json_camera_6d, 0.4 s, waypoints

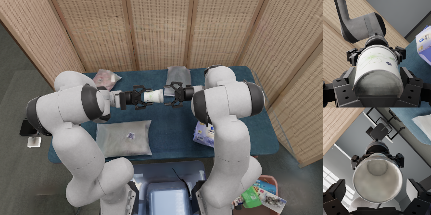R 18 -66 1078, -100 6 -5, 5 98 21, 85. L -59 -59 1076, 100 -6 3, 5 97 25, 62. Camera 1121, -1 -54 -84
{"right": {"position": [0.018, -0.066, 1.078], "rotation": [-0.061, -0.209, 0.976, 0.045, 0.976, 0.212], "gripper": 0.085}, "left": {"position": [-0.059, -0.059, 1.076], "rotation": [0.041, 0.248, -0.968, 0.048, 0.967, 0.249], "gripper": 0.062}}

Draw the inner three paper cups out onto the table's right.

{"right": {"position": [0.007, -0.063, 1.080], "rotation": [-0.035, -0.200, 0.979, 0.051, 0.978, 0.202], "gripper": 0.085}, "left": {"position": [-0.059, -0.059, 1.076], "rotation": [0.041, 0.248, -0.968, 0.048, 0.967, 0.250], "gripper": 0.062}}
